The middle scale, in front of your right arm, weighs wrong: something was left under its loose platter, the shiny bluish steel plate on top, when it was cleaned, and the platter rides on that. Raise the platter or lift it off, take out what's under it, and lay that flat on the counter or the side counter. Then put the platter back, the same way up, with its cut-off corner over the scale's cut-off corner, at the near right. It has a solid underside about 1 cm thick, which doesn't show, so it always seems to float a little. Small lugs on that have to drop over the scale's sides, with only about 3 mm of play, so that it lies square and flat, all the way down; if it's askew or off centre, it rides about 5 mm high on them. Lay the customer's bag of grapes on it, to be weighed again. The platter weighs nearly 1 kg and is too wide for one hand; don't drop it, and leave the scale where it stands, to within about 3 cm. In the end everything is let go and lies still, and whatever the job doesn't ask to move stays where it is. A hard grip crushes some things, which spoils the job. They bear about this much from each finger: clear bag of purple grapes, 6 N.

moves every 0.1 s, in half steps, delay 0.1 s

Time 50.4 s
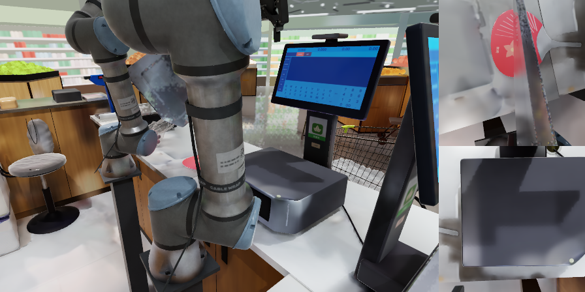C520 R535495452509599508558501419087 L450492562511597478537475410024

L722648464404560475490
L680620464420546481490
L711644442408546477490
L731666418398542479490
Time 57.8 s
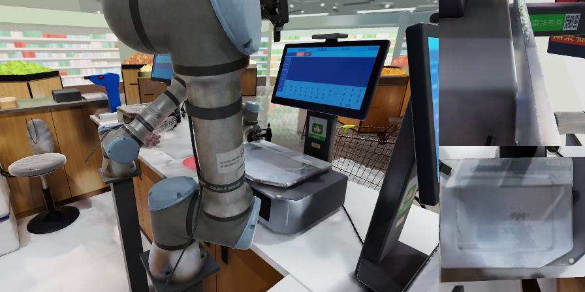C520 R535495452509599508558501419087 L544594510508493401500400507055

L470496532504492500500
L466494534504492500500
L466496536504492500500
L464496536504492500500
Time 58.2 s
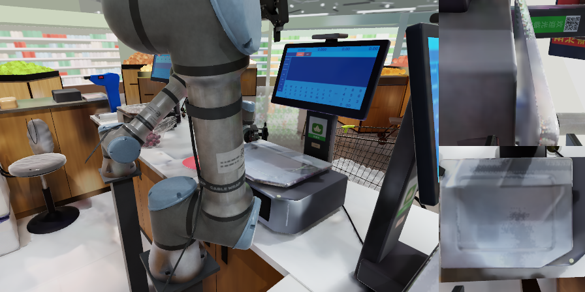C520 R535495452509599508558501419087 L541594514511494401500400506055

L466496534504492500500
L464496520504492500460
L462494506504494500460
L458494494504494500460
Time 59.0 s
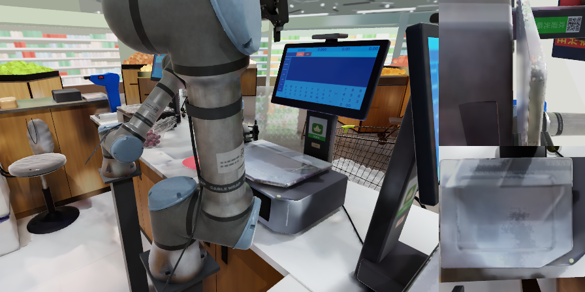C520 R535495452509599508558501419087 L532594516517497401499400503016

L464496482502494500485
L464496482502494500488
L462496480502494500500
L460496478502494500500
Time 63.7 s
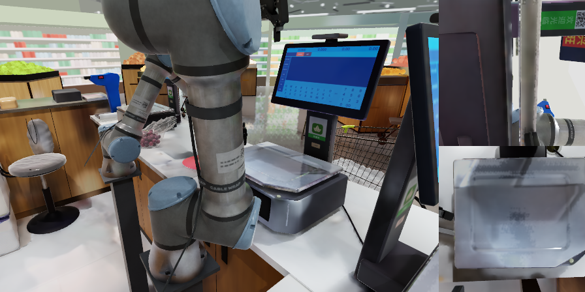C520 R535495452509599508558501419087 L520592494527500404500400500000

L504498494
L504498494
L504498496
L504498496
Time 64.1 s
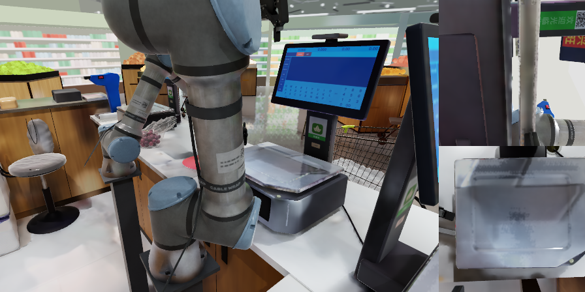C520 R535495452509599508558501419087 L521592493527500404500400500000

L504498496
L504498494
L504498494
L504498494
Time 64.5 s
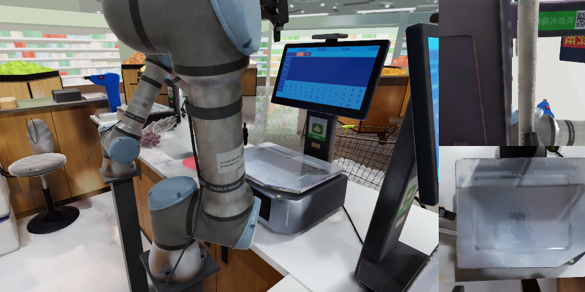C520 R535495452509599508558501419087 L521592493527500404500400500000

L504498494
L504498494
L504498494
L504500494
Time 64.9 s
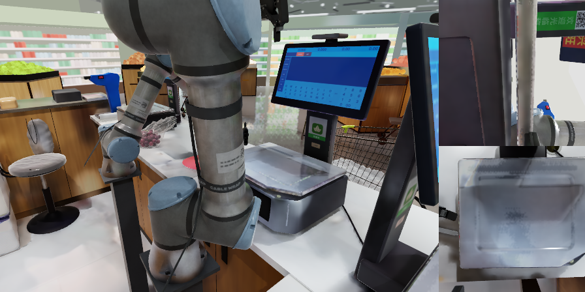C520 R535495452509599508558501419087 L522591492527500404500400500000

L504500496
hold
hold
hold
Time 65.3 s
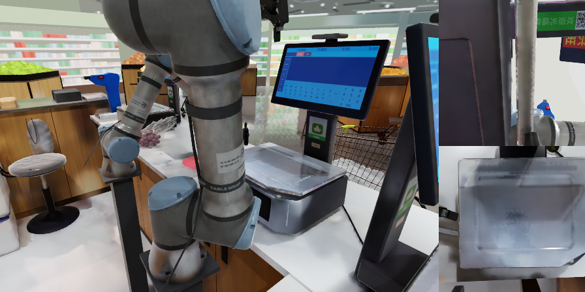C520 R535495452509599508558501419087 L522591492527500404500400500000

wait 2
L494500508
L490500512
L486500518
L484500520
L484500520
L486500520
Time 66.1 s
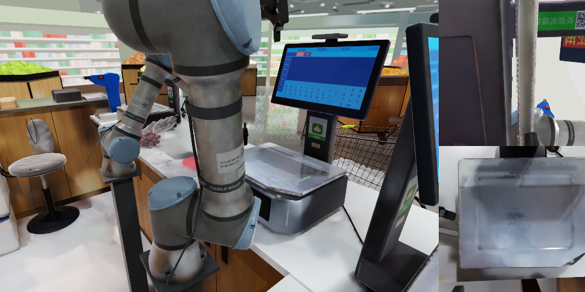C520 R535495452509599508558501419087 L521592493526500404500400500000

L486500518
L488500516
L490500512
L490500512500498500540
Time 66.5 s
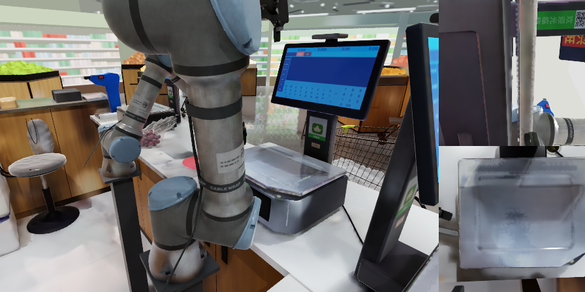C520 R535495452509599508558501419087 L520592495526500404500400500000

L492500510500498500540
L492500510500500500540
L492502510500500500540
L492502510500500500540
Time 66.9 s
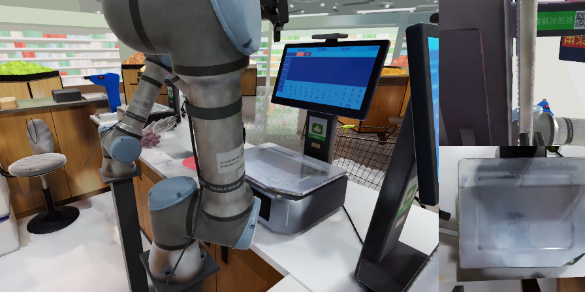C520 R535495452509599508558501419087 L519592497527500404500400500015

L492502508500500500540
L492502508500500500540
L494502508500500500540
L494502508500500500540
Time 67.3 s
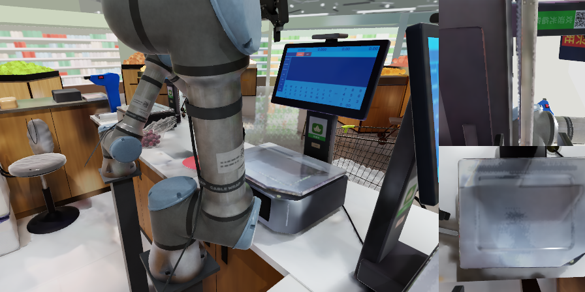C520 R535495452509599508558501419087 L518592497527500404500400500043

L494502508500500500534
L494502508500500500520
L494502506500500500509
L492502506500500500506
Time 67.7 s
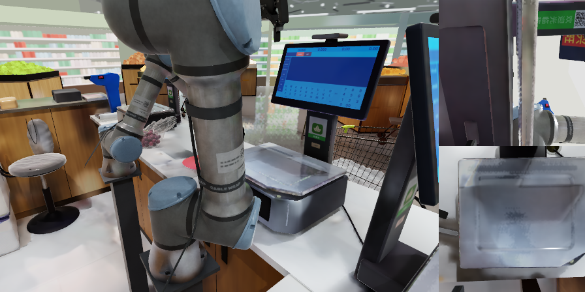C520 R535495452509599508558501419087 L518592498527500404500400500083

L492504506
L492504506
L494502506
L496502504
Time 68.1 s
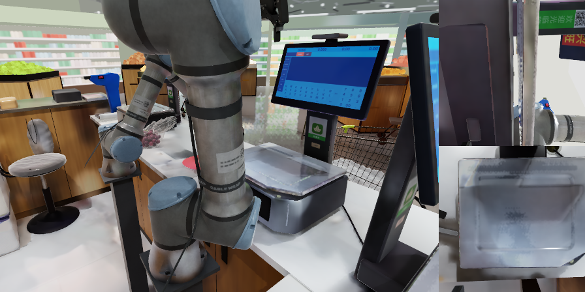C520 R535495452509599508558501419087 L517593499527500404500400500087

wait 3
L496498512502500496500
L490490540508498488500
L477478586518496474500
L459466640530494460500
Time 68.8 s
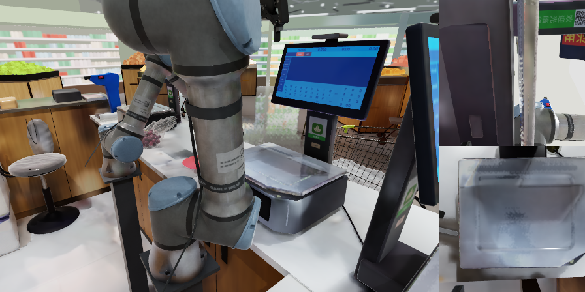C520 R535495452509599508558501419087 L516593501527500404498400499087

L434460693546492446500
L404460743563492439500
L416470699554492450500
L388476729568492451500
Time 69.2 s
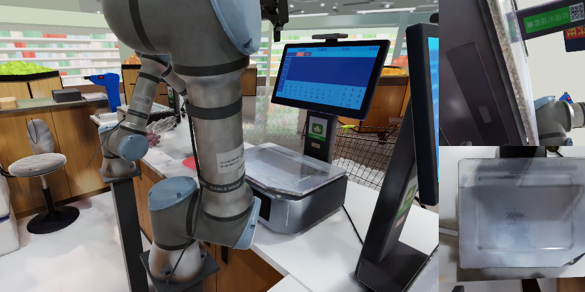C520 R535495452509599508558501419087 L509588522531510405479404482087

L356482755582492455500
L376488709568494465500
L336492741584492469500
L372496677564494481500
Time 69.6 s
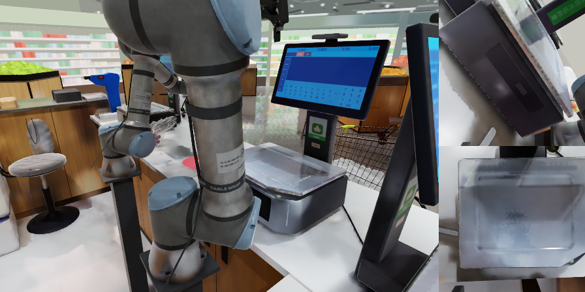C520 R535495452509599508558501419087 L495586550538531413463419455087

L326496712580492485500
L363498659562492493500
L308496696578490499500
L349496649560492501500
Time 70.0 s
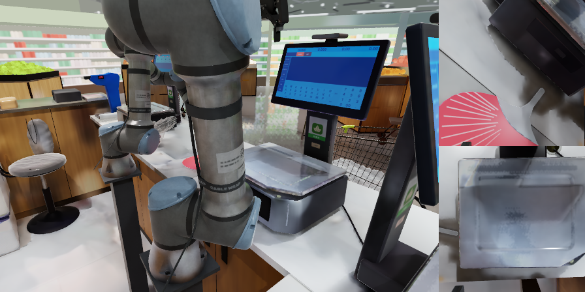C520 R535495452509599508558501419087 L477586574544552427459439432087

L288490680576490511500
L333490635558492511500
L277482658570488521500
L325484616554490518500
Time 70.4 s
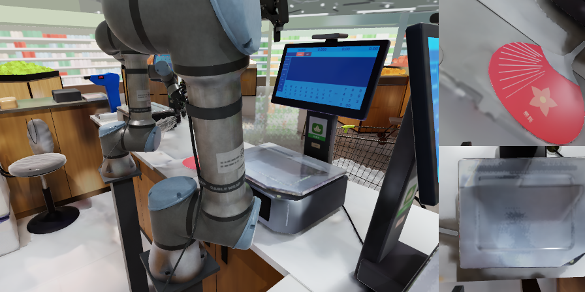C520 R535495452509599508558501419087 L455585594545571446463460416087

L273472628562486529500
L235460626566484539500
L279466598554486532500
L259456586552484540500
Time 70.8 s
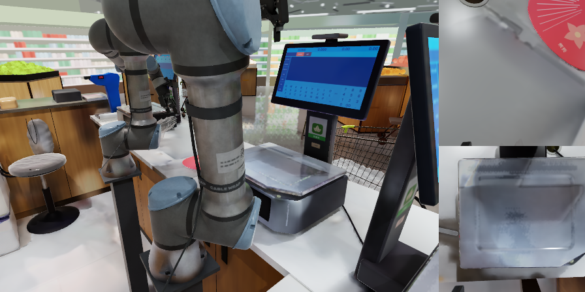C520 R535495452509599508558501419087 L429582610539587469471479407087

L267452566546484540500
L282450552540484540500
L324456534532486534500
L380468521522490524500
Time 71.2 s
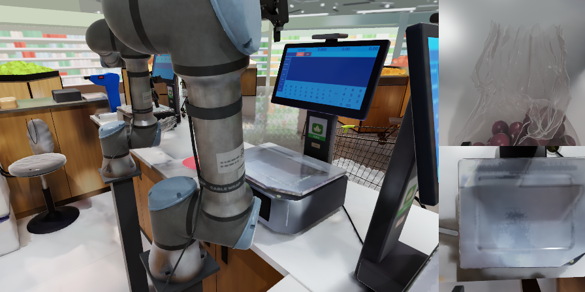C520 R535495452509599508558501419087 L404578618527596487479493403087

L428480509512494514500
L464488504506498508500
L482494502
L492496500
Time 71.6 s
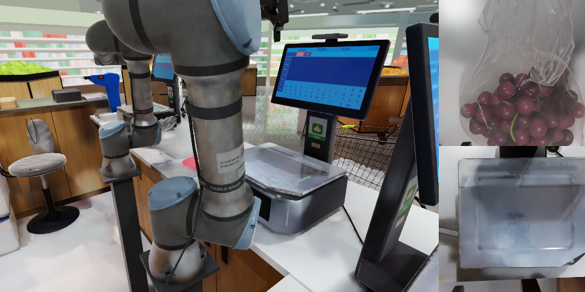C520 R535495452509599508558501419087 L390574621518598496483499401087

L498496500
hold
hold
hold
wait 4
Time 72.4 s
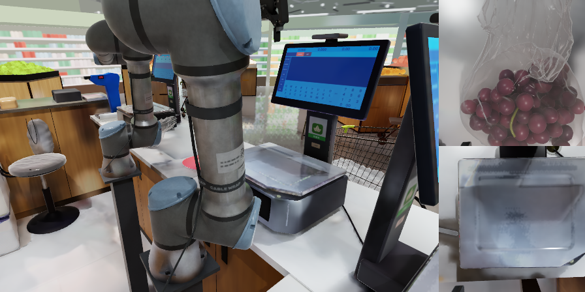C520 R535495452509599508558501419087 L389574621517599497483500401087

L534542500494504496500
L608632487478512490500
L680718456462520484500
L664700453466518486500
L626652457472514490500
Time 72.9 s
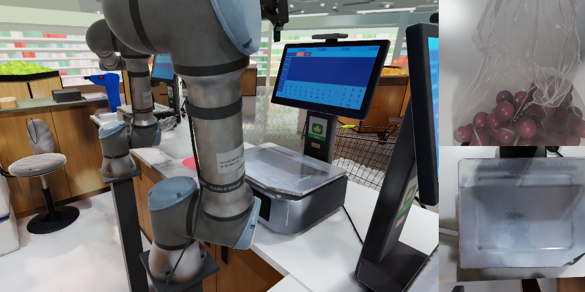C520 R535495452509599508558501419087 L400586620520597489479494402087

L608630447476512494500
L570586461484508496500
L548560470488506498500
L528536480494502498500
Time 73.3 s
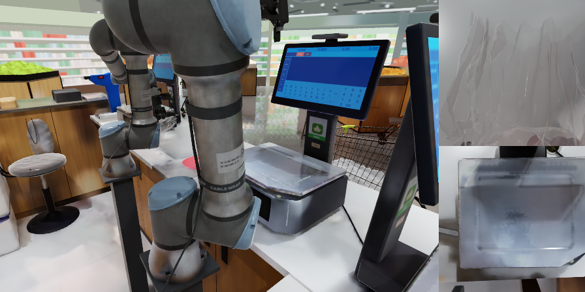C520 R535495452509599508558501419087 L414602614522595478473485405087

L514518488
L506510494
L502506496
L500504498
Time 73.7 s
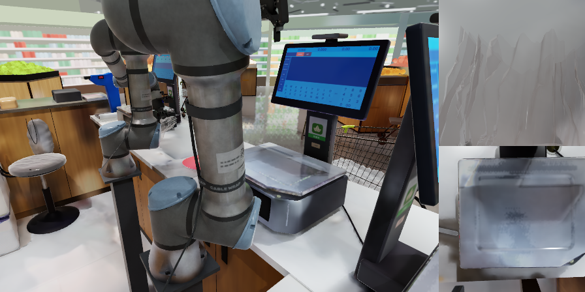C520 R535495452509599508558501419087 L416605613523594476472483405087

hold
hold
hold
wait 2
L500498500500500500460
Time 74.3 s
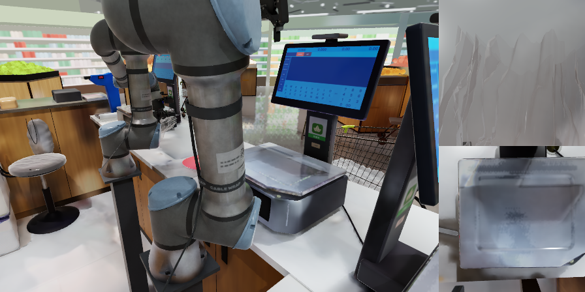C520 R535495452509599508558501419087 L416606612523594476472483405087

L500498500500500500460
L500498500500502500460
hold
L500498502500502500460
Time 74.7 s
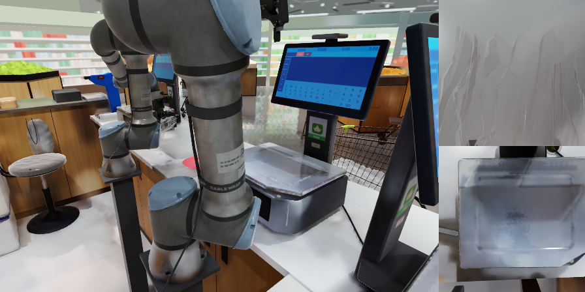C520 R535495452509599508558501419087 L416606612523594476472483406072

L500500502500500502471
L500500500500500502486
L500502500500500500489
L500502500500500500492
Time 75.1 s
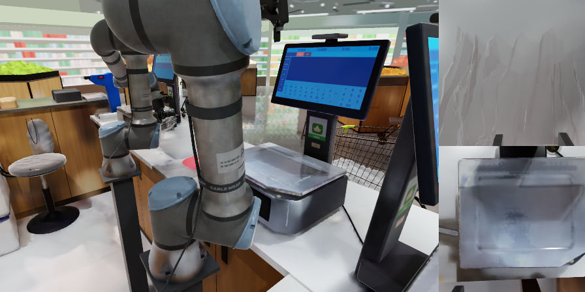C520 R535495452509599508558501419087 L416606612523594476472483406041

hold
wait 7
L516488498
L532474496498500496500
L540456494496500482500
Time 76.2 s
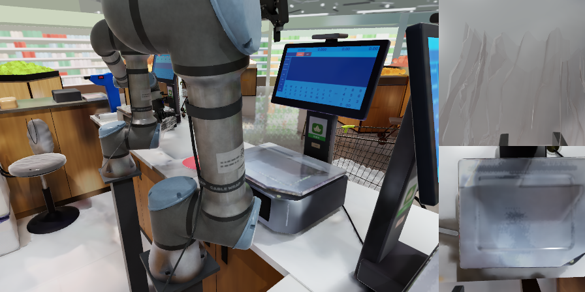C520 R535495452509599508558501419087 L416606612523594476472483406036

L544440496494500470500
L536430496492500456500
L524422500492500446500
L510422502491500440500
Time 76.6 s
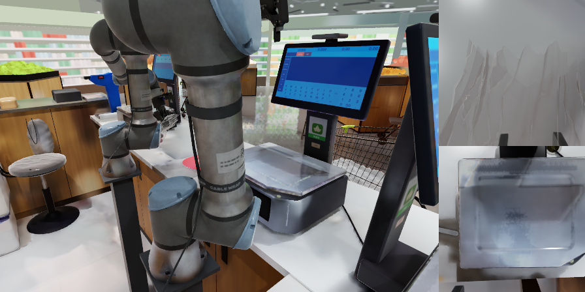C520 R535495452509599508558501419087 L421600611533591473470483406036

L496422504491498438500
L484428508491498436500
L476432508491498436500
L470434510491498434500
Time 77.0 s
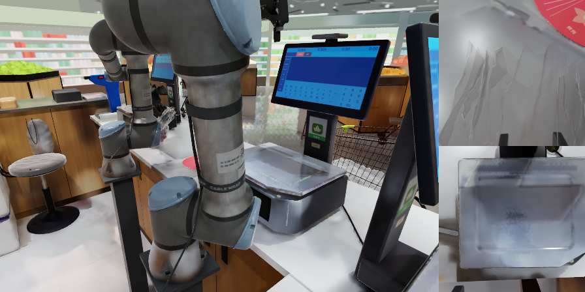C520 R535495452509599508558501419087 L422591611555578469466487407036

L466436510491498434500
L464438512491498436500
L462442512491498438500
L464448512493498442500
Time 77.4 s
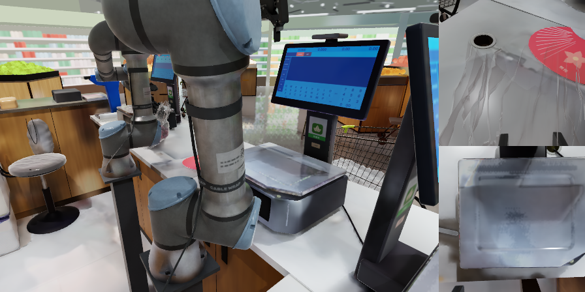C520 R535495452509599508558501419087 L418585612572561466464492407036

L468454510492500446500
L476460508494500460500
L484466506496500472500
L492466504498500482500
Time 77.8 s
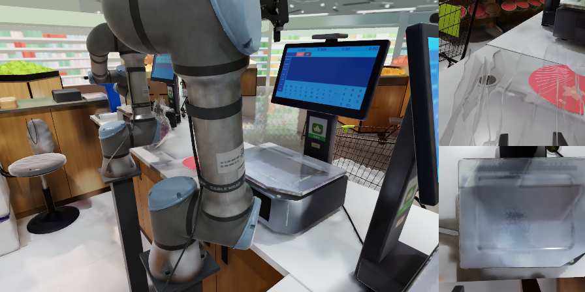C520 R535495452509599508558501419087 L414579613585540465462497407036

L496466502498500490500
L500460502498500494500
L502456502
L502464502
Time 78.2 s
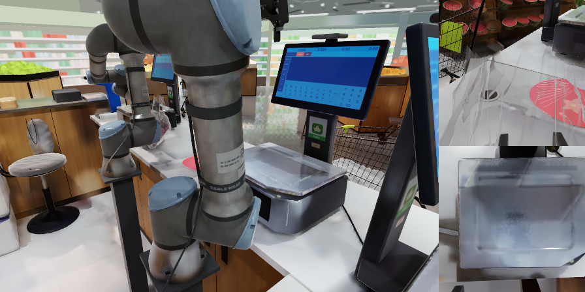C520 R535495452509599508558501419087 L413575613587534464462499407036

L502472502
L502482500
L500490500
L500494500
